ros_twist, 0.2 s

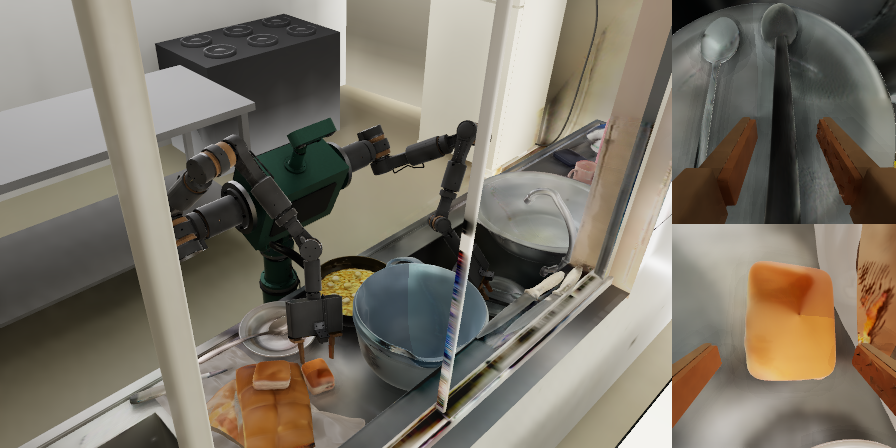R 578 -308 63, 42 -31 -86, -31 -93 19, 72. L 635 376 -89, 57 25 -78, 32 -95 -7, 33. Base. Head 0 50. Camera 1387 -979 1188, -61 56 -56, 67 74 0

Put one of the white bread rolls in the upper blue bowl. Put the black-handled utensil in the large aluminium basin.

right_twist: {linear: {x: 0.022, y: -0.031, z: -0.091}, angular: {x: -0.12, y: 0.01, z: 0.02}}
right_gripper: {position: 0.071}
left_twist: {linear: {x: 0.053, y: 0.028, z: -0.077}, angular: {x: 0.00, y: 0.00, z: 0.00}}
left_gripper: {position: 0.032}
cmd_vel: {linear: {x: 0.000, y: 0.000}, angular: {z: 0.00}}
head: {pan: 0.00, tilt: 0.00}
